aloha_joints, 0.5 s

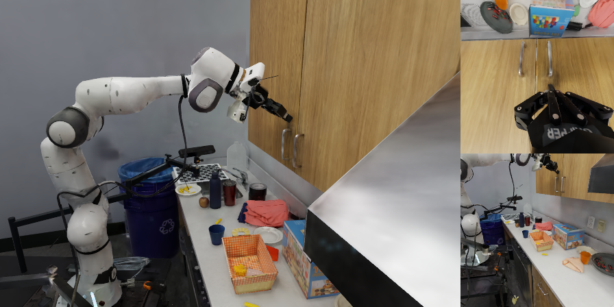R joints 17 -13 -12 -101 12 145 -19, 666 62 677, 80 22 -55, -27 96 -1, 0. Camera 487 -865 841, -1 96 -29, 100 1 0
[0.289, -0.223, -0.208, -1.769, 0.212, 2.523, -0.324, 0.00]

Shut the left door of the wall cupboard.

[0.290, -0.408, -0.220, -1.964, 0.228, 2.534, -0.374, 0.46]
